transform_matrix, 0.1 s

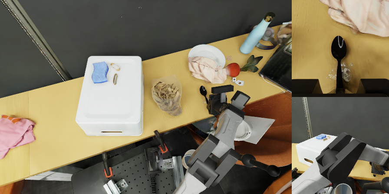R 450 -384 13, 71 4 -70, 3 -100 -2, 18. Camera 150 0 827, 45 -7 -89, -15 -99 0
matrix: 0.701 0.032 0.712 0.450 0.007 -0.999 0.038 -0.384 0.713 -0.022 -0.701 0.013; gripper: 0.018

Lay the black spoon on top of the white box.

matrix: 0.697 0.034 0.716 0.444 0.012 -0.999 0.035 -0.379 0.717 -0.016 -0.697 0.046; gripper: 0.016
